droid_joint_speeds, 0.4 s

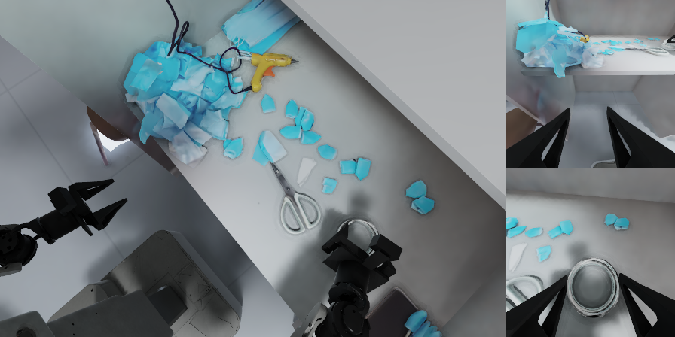R joints 6 -15 8 104 -15 -42 0, 587 -202 39, 78 17 -60, 20 -98 -2, 80. L joints -56 34 -10 -122 19 -12 -22, 254 252 19, 94 -7 -33, -7 -100 0, 57. Torso joints -310. Base. Camera 415 -44 651, 17 18 -97, 73 -68 0

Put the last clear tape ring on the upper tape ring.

[0.02, 0.00, 0.01, 0.02, 0.00, 0.00, -0.01, 0.16, 0.00, 0.00, 0.00, 0.00, 0.00, 0.00, 0.00, 0.35, 0.000, 0.000, 0.000, 0.000]
